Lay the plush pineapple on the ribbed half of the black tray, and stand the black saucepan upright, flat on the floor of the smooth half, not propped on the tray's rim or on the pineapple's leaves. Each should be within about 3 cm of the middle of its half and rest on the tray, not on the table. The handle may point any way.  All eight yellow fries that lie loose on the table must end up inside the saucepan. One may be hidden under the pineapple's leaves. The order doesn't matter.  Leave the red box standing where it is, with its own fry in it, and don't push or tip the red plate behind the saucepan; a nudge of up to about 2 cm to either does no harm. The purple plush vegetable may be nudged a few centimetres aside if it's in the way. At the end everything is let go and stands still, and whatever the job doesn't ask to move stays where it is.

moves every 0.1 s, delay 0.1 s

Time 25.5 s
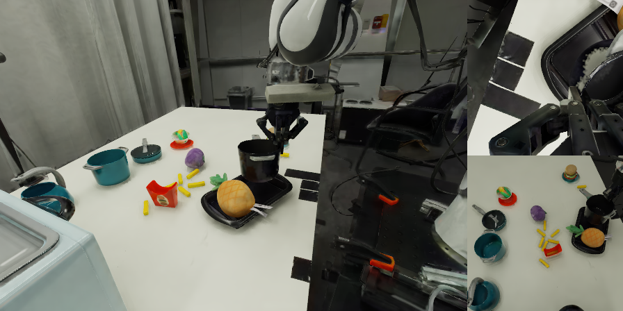C528 R527573383496600497400496493005e592426332

R499526499503499502495
R499524499
R499521499
R498514500
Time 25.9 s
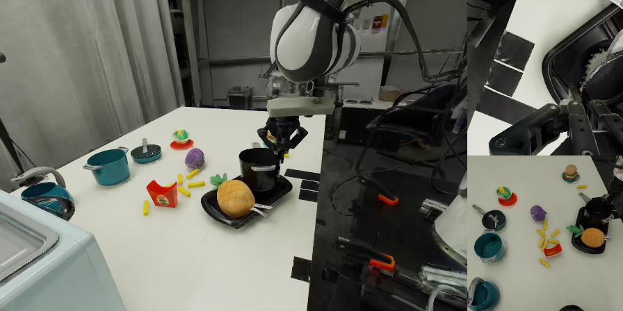C528 R527580383496600498400496492005e587427335

R498511500
R497509501
R497510501502499502495
R497511502
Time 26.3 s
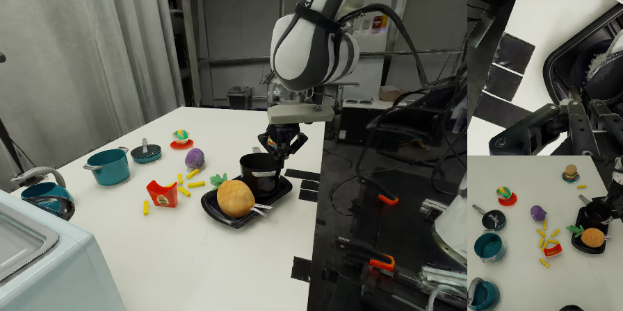C528 R528583382496600497400496492005e583429336

R497511502
R497508504503500502495
R497505504503500502495
R498503505503500502495
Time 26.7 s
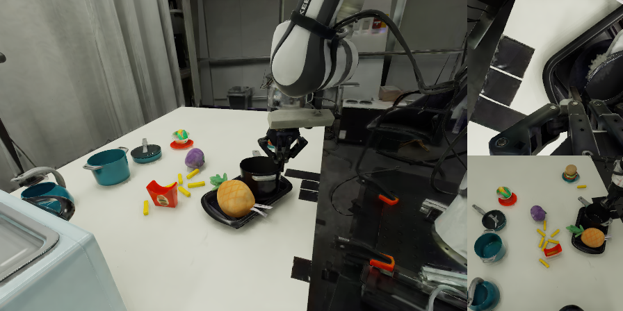C528 R527586382496600497400496492005e581430337

R498501504
R498501504
R498501504
R499501503502500501516
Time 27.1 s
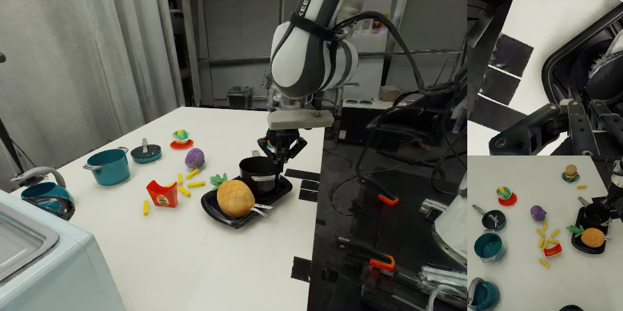C528 R527586382495600498400495492005e581430337

R500501501501500501516
R501500500500500500516
R502500499500500500506
R502500499
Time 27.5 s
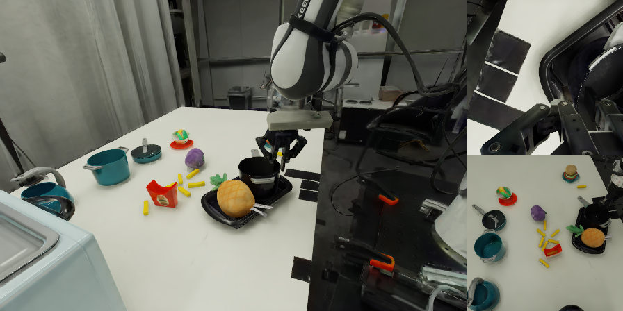C528 R526586383494600499401494492021e580430337

R502500499
R502500499
R502500499
R502500499
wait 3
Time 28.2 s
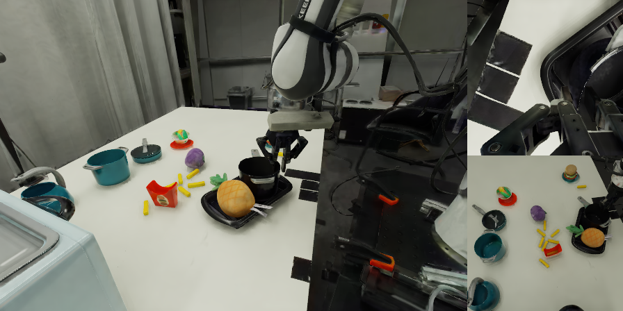C528 R527586383494600499401494492021e581430337

hold
R501477501500495500500
R502455501500489499500
R506445512500483499500
R511442523499480499500
R514457535499478498521
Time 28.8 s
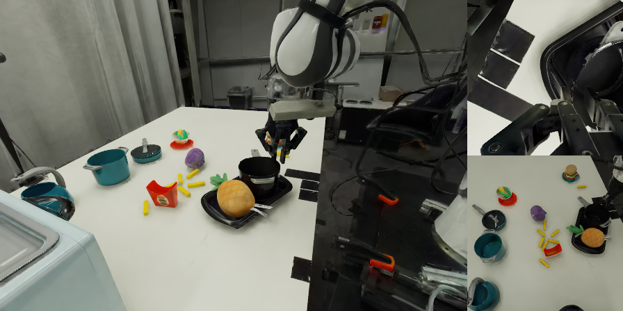C528 R526578385494600500402495480021e587428335

R516474543499478497521
R515491547499478496518
R514502548499478496508
R512510549499477495500
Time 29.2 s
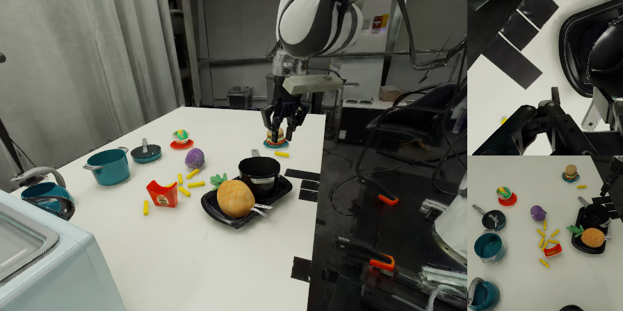C528 R531569396493600500409494460042e594426334

R510515550499478495500
R508519550498478496500
R507521550498478496500
R506523550498478496500
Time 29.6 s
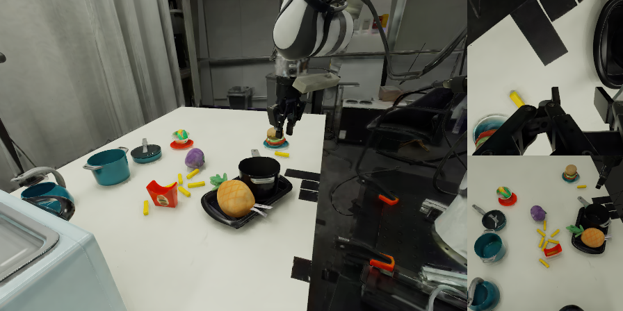C528 R535572410495600501420497440042e588428340

R506524549498479496500
R505526548498479497500
R504528547498479497500
R502533543498478497500
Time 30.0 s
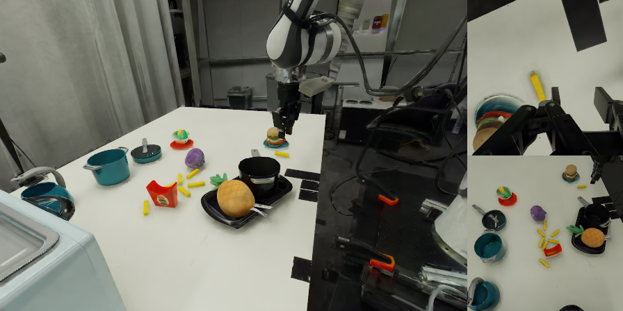C528 R539578423498600501435499424042e581433348

R500536540498479498500
R497529528498485499500
R494531521499488499500
R493530515500490500500
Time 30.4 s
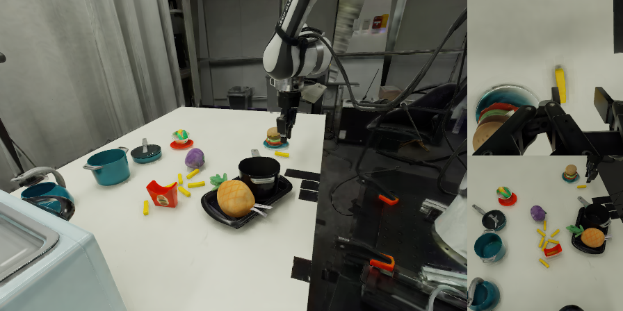C528 R541587432500600500450500413042e576440357

R492529512500491500500
R493524511500493500500
R493521510500496500500
R493518510
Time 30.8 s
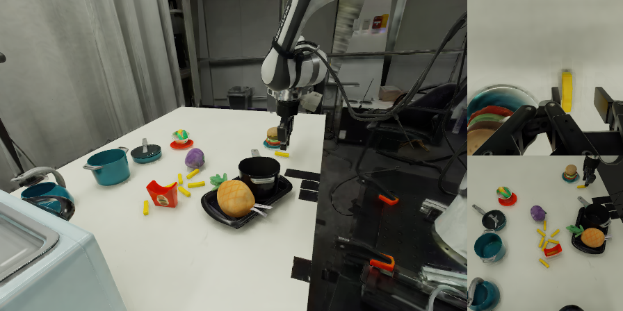C528 R541594433501600500458500409042e573444362

R493516509
R493515508
R494514508
R494513507
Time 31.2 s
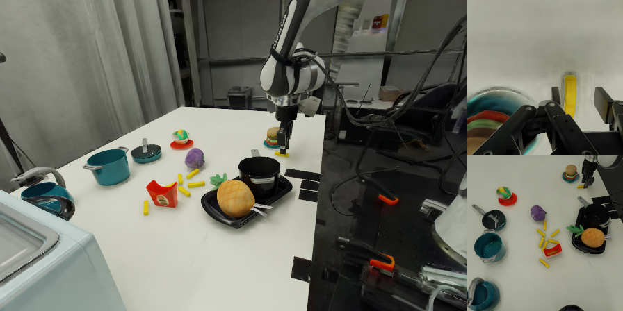C528 R541598434501600500459500409042e571447364

R494513507
R494511507
R494508507
R494506508
